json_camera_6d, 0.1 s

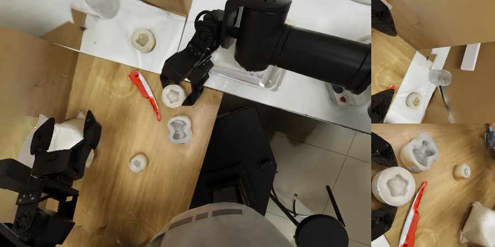R -34 -82 669, -39 46 80, -75 -67 2, 65. L -270 -28 539, -8 -85 52, 98 -18 -13, 92. Camera 700, -12 11 -99
{"right": {"position": [-0.034, -0.082, 0.669], "rotation": [-0.544, 0.587, -0.599, -0.745, -0.667, 0.023], "gripper": 0.065}, "left": {"position": [-0.270, -0.028, 0.539], "rotation": [-0.206, -0.501, -0.841, 0.975, -0.177, -0.133], "gripper": 0.092}}

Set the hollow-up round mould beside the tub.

{"right": {"position": [-0.035, -0.084, 0.673], "rotation": [-0.538, 0.588, -0.603, -0.746, -0.666, 0.017], "gripper": 0.024}, "left": {"position": [-0.270, -0.028, 0.539], "rotation": [-0.206, -0.501, -0.841, 0.975, -0.177, -0.133], "gripper": 0.092}}
